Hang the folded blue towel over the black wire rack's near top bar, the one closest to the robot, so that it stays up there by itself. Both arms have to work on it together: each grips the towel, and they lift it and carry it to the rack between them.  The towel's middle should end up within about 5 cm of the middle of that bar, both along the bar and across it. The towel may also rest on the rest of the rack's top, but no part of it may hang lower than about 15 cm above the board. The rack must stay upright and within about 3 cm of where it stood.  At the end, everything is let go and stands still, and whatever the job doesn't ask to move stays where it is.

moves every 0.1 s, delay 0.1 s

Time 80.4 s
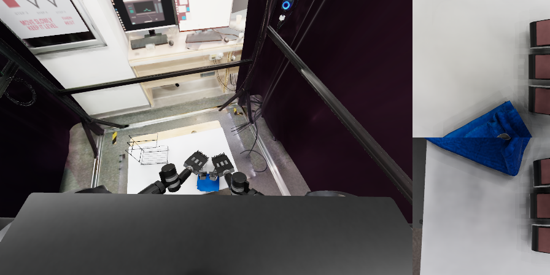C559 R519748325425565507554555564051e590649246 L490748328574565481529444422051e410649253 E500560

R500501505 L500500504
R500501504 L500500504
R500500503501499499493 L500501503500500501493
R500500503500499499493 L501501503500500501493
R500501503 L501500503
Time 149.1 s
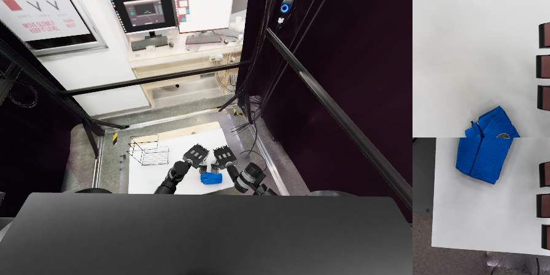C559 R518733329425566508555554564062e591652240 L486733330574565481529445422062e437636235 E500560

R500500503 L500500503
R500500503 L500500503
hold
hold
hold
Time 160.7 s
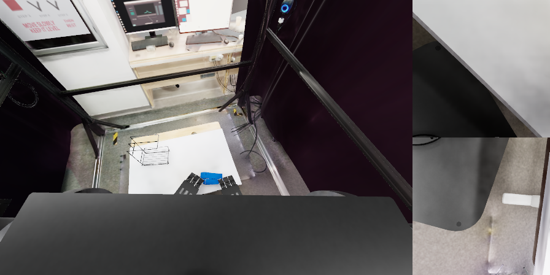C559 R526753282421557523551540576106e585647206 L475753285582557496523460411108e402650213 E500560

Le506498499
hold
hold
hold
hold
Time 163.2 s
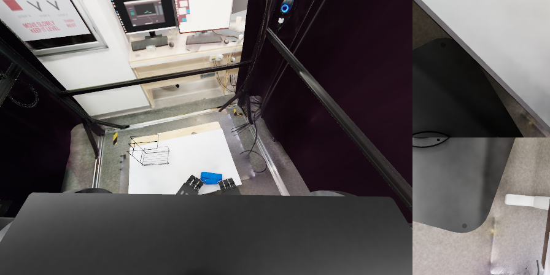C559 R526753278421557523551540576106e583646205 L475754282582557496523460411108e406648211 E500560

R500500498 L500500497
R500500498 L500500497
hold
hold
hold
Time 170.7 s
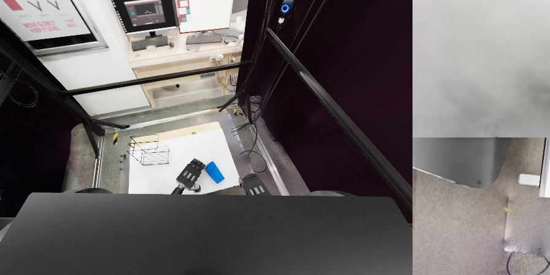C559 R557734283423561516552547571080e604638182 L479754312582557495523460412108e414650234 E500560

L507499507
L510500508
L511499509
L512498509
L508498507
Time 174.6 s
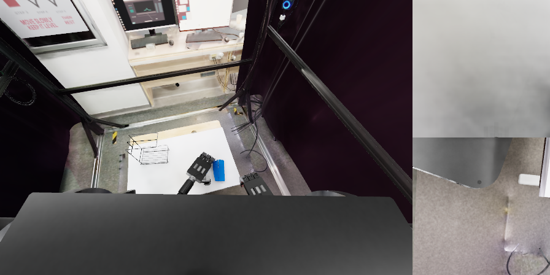C559 R561728286423562515552548571080e605634181 L499747324582557496523460411108e429644246 E500560

R490504508498500500500 L494495500
R490505508498500499500 L495495500
R489505508498501499500 L496495500
R492504505 L497497499
R493503505 L496497499499501500495
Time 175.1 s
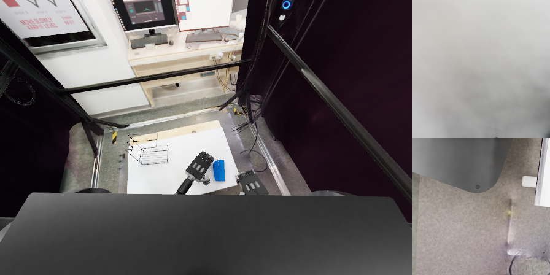C559 R555730290423563513553550569080e595635185 L498743324582557496523460411108e422647241 E500560

R491505507498500500500 L495495499499501501495
R489505508497500500500 L494494499498500501500
R489505508498500499500 L495494499
R490505508498500499500 L494494500499499500500
R492503506 L496496499
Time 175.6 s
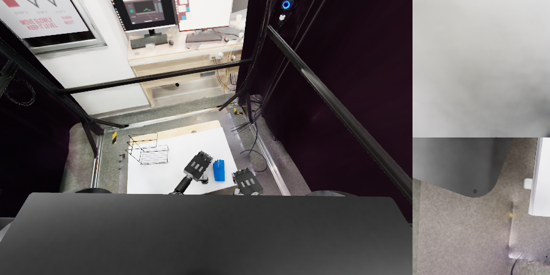C559 R550733293424564510553552567080e587635190 L495740324581558493523458412103e418648237 E500560

R492503506499500500500 L496496499498500501500
R491505507498500500500 L495494499
R490505507498500500500 L495493500499499500500
R489505508498500499500 L495494499498500501500
R489505508 L495493499
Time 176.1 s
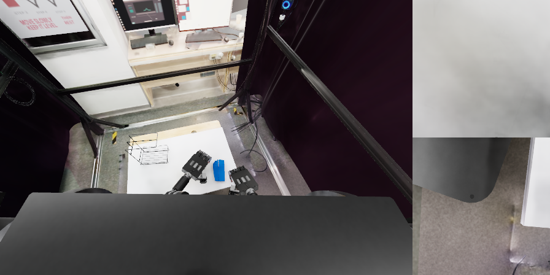C559 R546735297425565508554554565080e580635195 L493737323580559492524456413103e417648232 E500560

R492503505499500500500 L496496499
R496504502 L493498498498499501487
R496506501 L488497499497500501487
R496507500 L487496499498499501500
R497507500 L486496499498499501500
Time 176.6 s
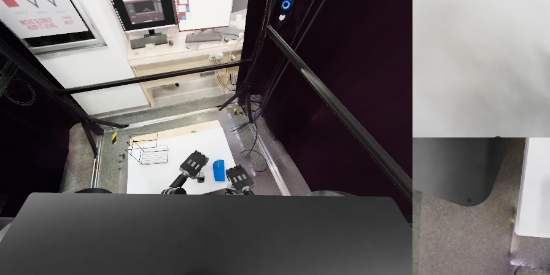C559 R542738299425566507554554565080e577636199 L488734323579561490524454415090e418647227 E500560

R497506501 L488496498497500500500
R498504501 L492498499
R498503500 L492498499499500501491
R497503500 L488497498498500502491
R497502500 L487496498
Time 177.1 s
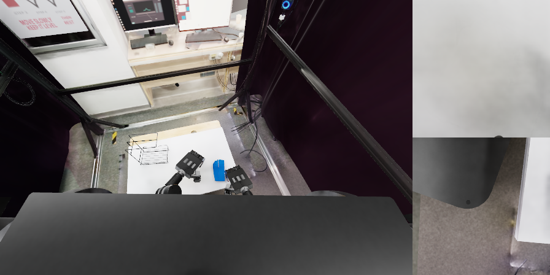C559 R541740299425566507554554565080e578637201 L482732322578562488525452416080e418646223 E500560

R497502500 L488496499498499501500
R497503500 L487497499
R499502500 L492498499
R497501500 L492498498498500501491
R494500499 L489497498497500501491
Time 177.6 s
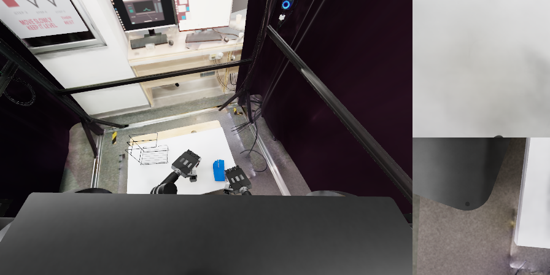C559 R540741299425566507554554565080e577637202 L476730322577563487527450418075e420645220 E500560

R493500499 L488496499498500501500
R494501499 L487496499
R494501499 L487496499498500501500
R496500500 L492498499
R495500500 L493498499499500501492
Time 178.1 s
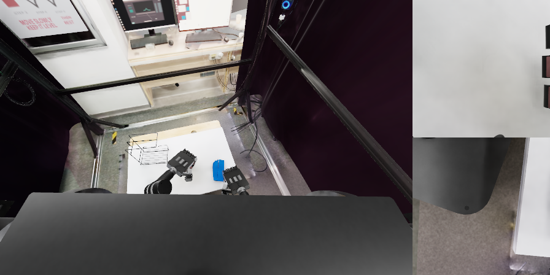C559 R537741298425566507554554565080e576637203 L470728321575564484528447420071e421644218 E500560

R493500499 L488497498498500501492
R492500499 L487496499498500501500
R491501499 L487496499498500501500
R491501499 L487496499498499501500
R495500500 L492498500
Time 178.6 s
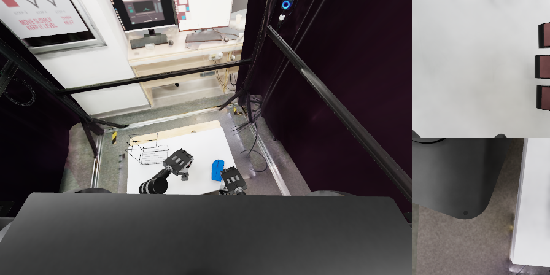C559 R533741298425566507554554565080e574636203 L464726321574565481529445422062e421643217 E500560

R493500500
R488500500
R486500501
R488500501
R488500502
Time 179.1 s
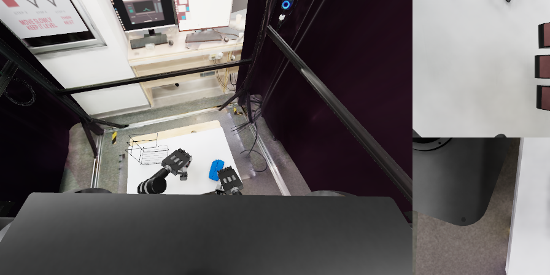C559 R527741298425566507554554565080e571635205 L462725321574565482529445422062e421643217 E500560

R487501503
R486501504
R488500503e500503506
R489500504e501503507
R488500506
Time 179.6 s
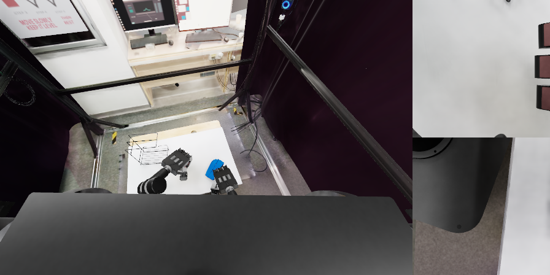C559 R521741300425566507554554565080e569635209 L462725321574565482529445422062e421643217 E500560

R487500506
R489500505
R490500506
R490500507
R491500507
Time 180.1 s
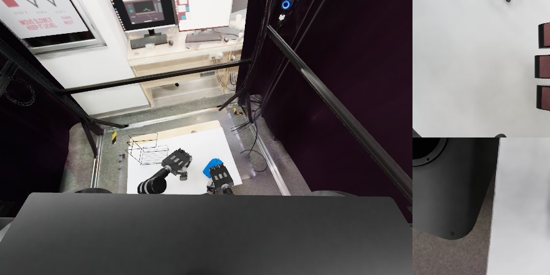C559 R515741303425566507554554565080e566635214 L462725321574565482529445422062e421643217 E500560

R492500506
R493500505e503504507
R494500505e504505507
R495500506
R496500505
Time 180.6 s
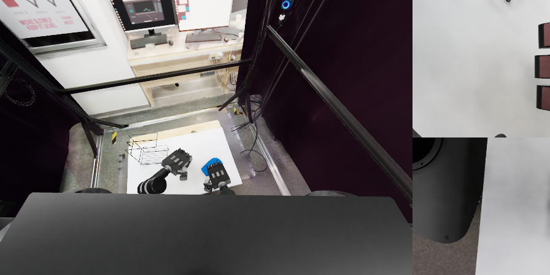C559 R511741306425566507554554565080e566636218 L462725321574565482529445422062e421643217 E500560

R496500505
R496501504
R496501503
R497500503
R498500503
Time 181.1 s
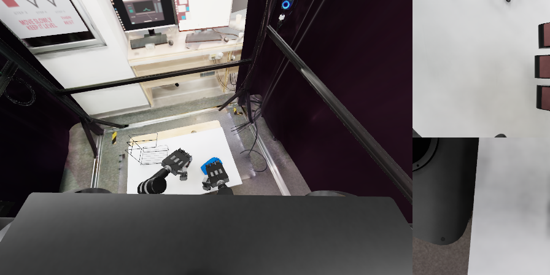C559 R509741308425566507554554565080e565636222 L462725321574565482529445422062e421643217 E500560

R498500503e505505504
R498500503e506505504
R498500503
R499501502
R499501502
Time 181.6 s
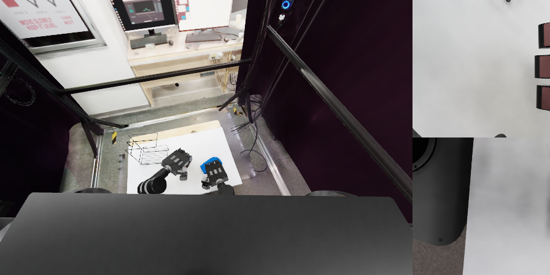C559 R508741310425566507554554565080e566638223 L462725321574565482529445422062e421643217 E500560

R498500502
R498500502
R499501502e505504503
R499501502e506505503
R499500503
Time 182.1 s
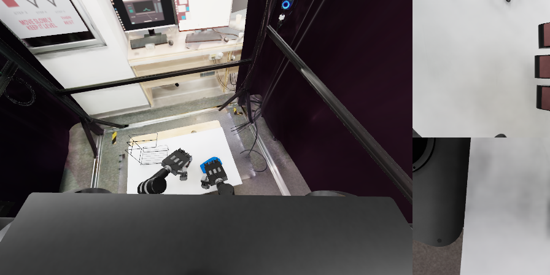C559 R507741310425566507554554564080e567638225 L462725321574565482529445422062e421643217 E500560

R499500502
R499500502
R498500502
hold
Re506504502
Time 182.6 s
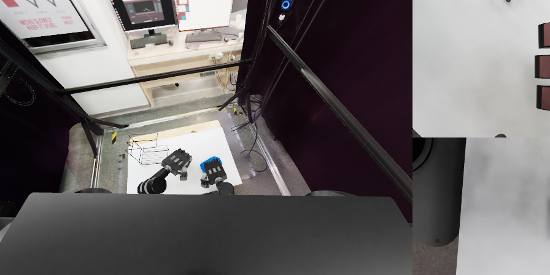C559 R507741312425566507554554565080e567638226 L462725321574565482529445422062e421643217 E500560

Re506504501
hold
hold
hold
hold
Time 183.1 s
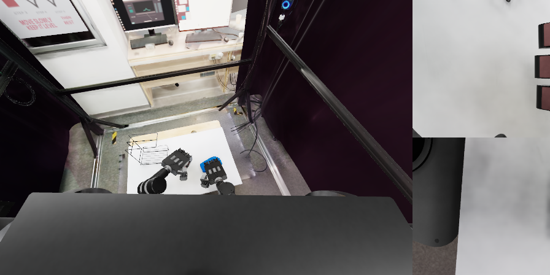C559 R506741312425566507554554565080e568639226 L462725321574565482529445422062e421643217 E500560

hold
hold
hold
R500495498
R500489497
